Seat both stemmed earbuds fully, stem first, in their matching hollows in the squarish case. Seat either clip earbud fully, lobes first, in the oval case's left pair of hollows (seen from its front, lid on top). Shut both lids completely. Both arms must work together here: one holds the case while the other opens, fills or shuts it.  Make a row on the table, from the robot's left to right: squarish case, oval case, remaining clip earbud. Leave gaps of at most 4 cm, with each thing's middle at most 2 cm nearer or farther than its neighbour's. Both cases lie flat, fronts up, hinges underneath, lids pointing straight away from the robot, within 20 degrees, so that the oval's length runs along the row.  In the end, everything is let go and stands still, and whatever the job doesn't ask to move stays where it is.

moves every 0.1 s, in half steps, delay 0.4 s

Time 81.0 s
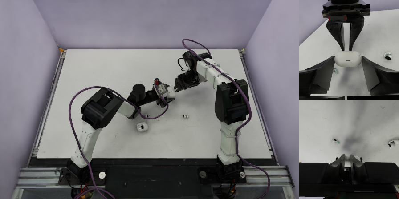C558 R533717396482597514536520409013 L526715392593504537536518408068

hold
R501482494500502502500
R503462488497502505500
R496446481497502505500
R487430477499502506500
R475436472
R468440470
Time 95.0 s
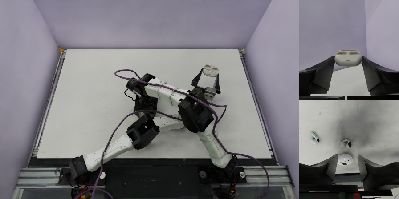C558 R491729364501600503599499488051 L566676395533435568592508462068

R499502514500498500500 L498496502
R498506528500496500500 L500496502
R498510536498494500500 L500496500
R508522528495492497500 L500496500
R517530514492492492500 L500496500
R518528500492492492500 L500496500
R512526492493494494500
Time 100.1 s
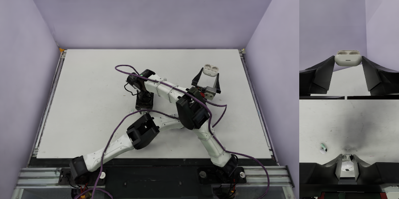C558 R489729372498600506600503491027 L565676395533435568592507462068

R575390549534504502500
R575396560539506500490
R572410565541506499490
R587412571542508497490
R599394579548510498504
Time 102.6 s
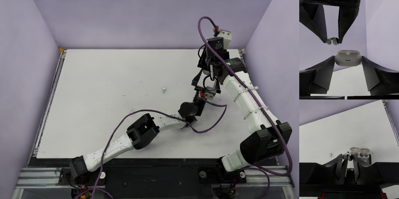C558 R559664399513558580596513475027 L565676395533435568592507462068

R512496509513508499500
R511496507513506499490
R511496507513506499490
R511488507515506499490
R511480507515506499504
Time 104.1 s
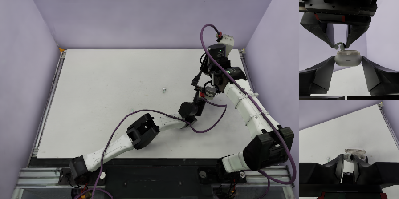C558 R562666399516551584595515473027 L565676395533435568592507462068

hold
R501508504498500502490
R505512507
R506516511
R507520514498498502504
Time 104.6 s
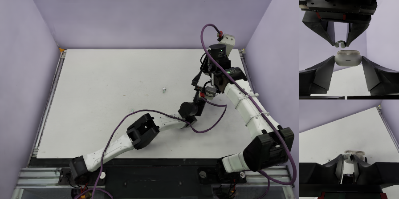C558 R563665400517550585595515472027 L565676395533435568592507462068

R505526513
R501532513496496501490
R497530512496496501490
R493524511496494501490
R493520511495496503504
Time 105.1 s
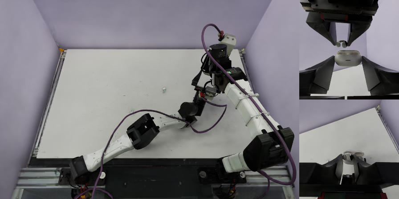C558 R564666400518549585595515471027 L565676395533435568592507462068

R493518511495496503500
R494520509495496503490
R494520509495496503490
R494518507495496503490
R495512505498496502504
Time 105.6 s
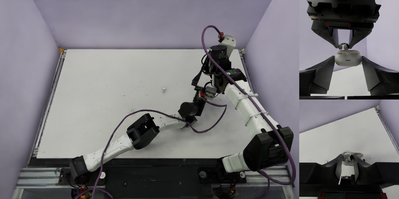C558 R565667400519549585595514471027 L565676395533435568592507462068

R496506501
R498500500500500500490
hold
hold
R502498500500500500504
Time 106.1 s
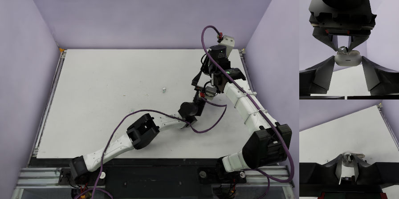C558 R564670402517551585595515473027 L565676395533435568592507462068

R500498498
R501500496502500498490
R499502496
R499506494
R498504491502500498504
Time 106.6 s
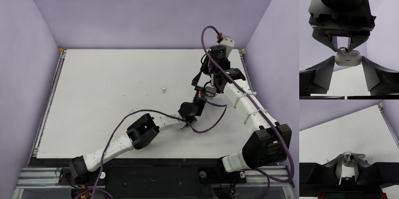C558 R564670402516551585595515473027 L565676395533435568592507462068

R498500491
R498494491506500499490
R500492492
R502490492
R502490492502502498504
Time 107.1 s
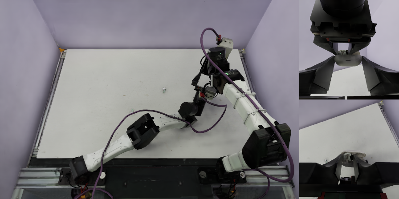C558 R564672401516552584595514473027 L565676395533435568592507462068

R502490492
R502490492502502498490
R502490492
R499492494
R499494496502500500504
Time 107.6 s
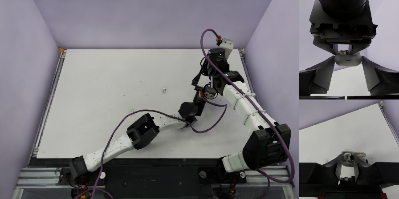C558 R564673401516551585595515473027 L566676395533435569592507463068

hold
R500504498498500500490
hold
hold
hold
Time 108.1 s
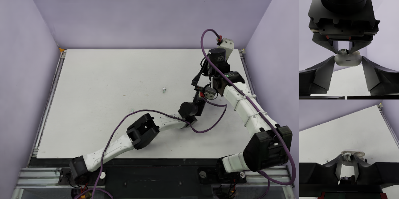C558 R564671401517549585595515473027 L565676395533435569592507463068

R500502500500500500514
R500502500500500500505
hold
R500502500500500500495
hold
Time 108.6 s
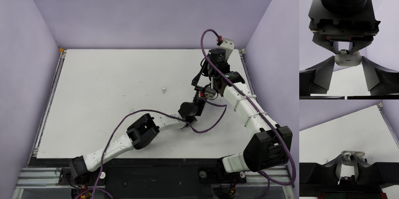C558 R564671400517549585595515473028 L565676395533435568592507462068

hold
hold
R502492502
R503484505
R505476507
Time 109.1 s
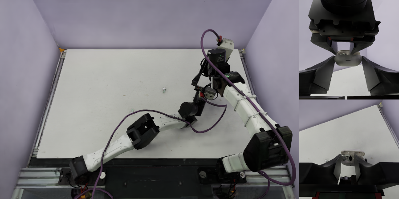C558 R564671400517549585595515473032 L565676395533435568592507462068

R505468507
R505454505
R502448502
R500462500
R502478500
R502494500
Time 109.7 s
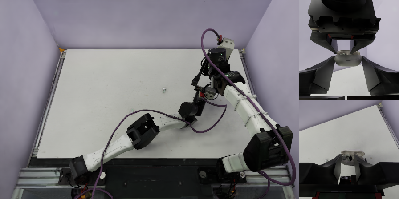C558 R564669400517549586595515473032 L565676395533435568592507462068

hold
R501494504
R501492504
R499494506
R499498506
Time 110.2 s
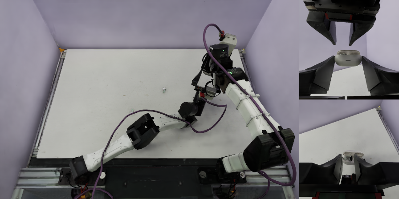C558 R564665400517549586595515473032 L565676395533435568592507462068

R499504504
R500506502
hold
hold
hold
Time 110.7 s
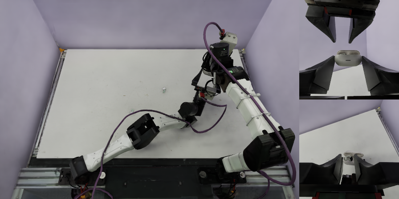C558 R564664400517549586595515473032 L565676395533435568592507462068

hold
hold
R507500506485502503495
R512500509470502508495
R518502512455504508492
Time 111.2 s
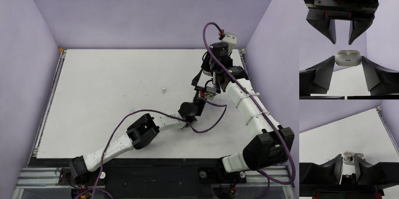C558 R564664400517549585595514473032 L565676395533435568592507462068

R520518502444504510495
R517536487438504511492
R515544479436504512495
R514554483444504512495
R513558489453504510500
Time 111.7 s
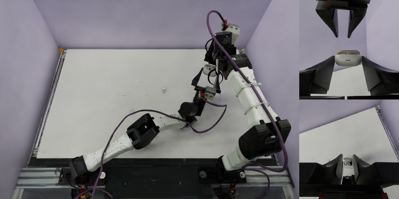C558 R567659406517559579595513470023 L565676395533435568592507462068

R508568490464504506500
R505564495476502505500
R501548494485502505500
R498540491491502504500
R496538491495502503500
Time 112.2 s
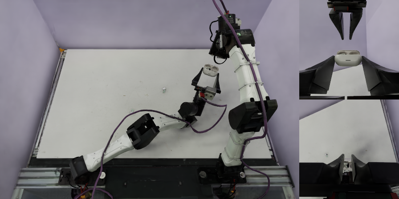C558 R571665410514579560594509466017 L565676395533435568592507462068

R492542490
R492526490
R490502492508504502500
R489494487510504502500
R489496483508504502500
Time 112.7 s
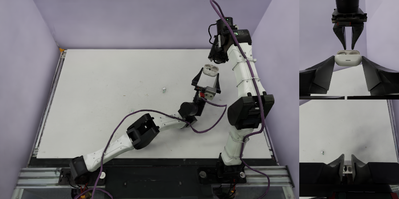C558 R571674409514583553594507465017 L565676395533435568592507462068

R492500482506504501500
R492500482
R492500482
R492500482
R492500480
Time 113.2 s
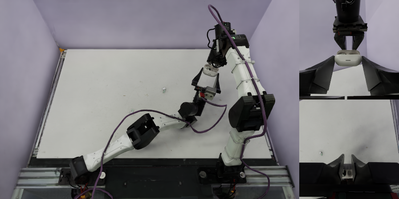C558 R571677409513583555593508465017 L565676395533435568592507462068

R492500482
R492500480
R492500482
R491502484
R492504488
R495510493
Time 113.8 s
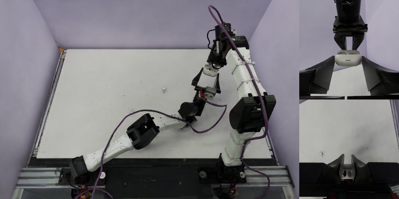C558 R572677409514582556593509464017 L566676395533435568592507462068

R497512493494500501500
R499512494494498501500
R499512494494498501500
R499512496494498501500
R499510496
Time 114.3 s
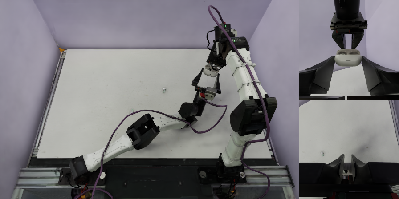C558 R571676408514581557593509463017 L566676394533435568592507462068

R500508498
R502502509
R503500515
R503500515
R503500513
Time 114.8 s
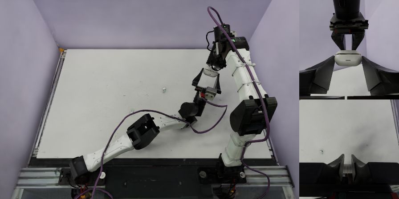C558 R570677405514583554593508464017 L566676394533435568592507462068

R503498513
R502496511
R500494508
R501492506
R501490506
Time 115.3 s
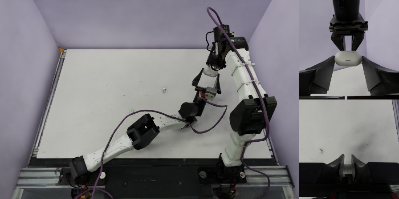C558 R570678406514583553593508464017 L566676394533435568592508462068

R499490496
R495488487
R493488478
R492486470
R491476459
R490470453
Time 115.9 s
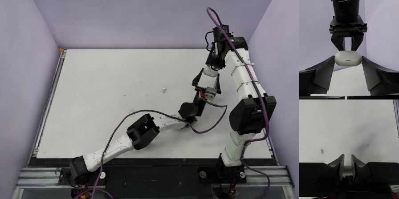C558 R570678406513583553593508464017 L566676394533435568592507462068

R491466449
R493464447 L501504504
R495458448494504499500 L502504502
R497450448494504499500 L502504502
R497436448494504499500 L502504502
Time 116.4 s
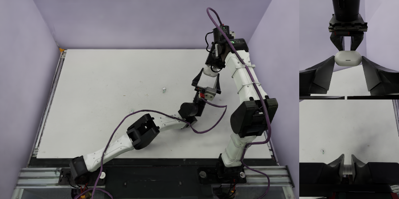C558 R569676406513581557593510465017 L566675394533434568592507462068

R502430455 L502504502
R504444464 L502504502
R504474472496504499500 L500502502
R503506476490504498500
R502514480490504498500
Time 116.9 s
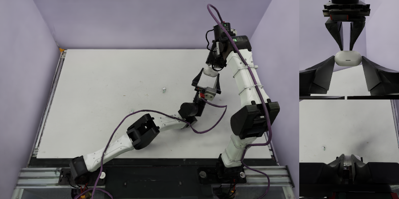C558 R567669401512582556593510466017 L566675394533434568592507462068

R503510484492504498500
R503508488494504499500
R502508490494504499500
R501506494
R501504496
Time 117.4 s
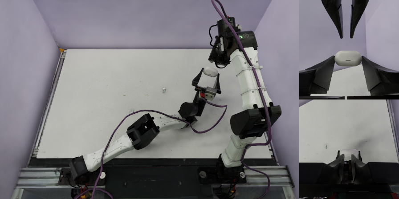C558 R568663399512581557593510466017 L566676394533435568592507462068

hold
R504496501
R504496501
R502496500
R502496502
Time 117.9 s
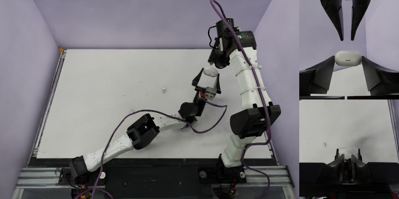C558 R567664397513583554593509464017 L566676394533435568592507462068

hold
L498496500
L498496500
L498496500
L498494500
L498494500
L498494500
L498494500
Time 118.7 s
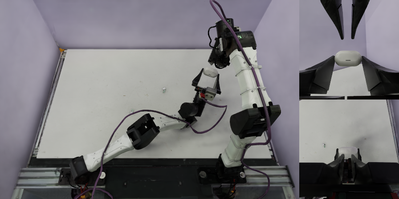C558 R568664397514583554593508464017 L566677394534435568592508462068

L498494500
L498494500
L498494500
R489480495503494497507 L473522474474508505490
R477460493506490493507 L448552448446514511490
R440458483514480483528 L423564421424516512490
R408470471520470474523 L417530404420512492490
R388498461525464469537 L430538398416504490490
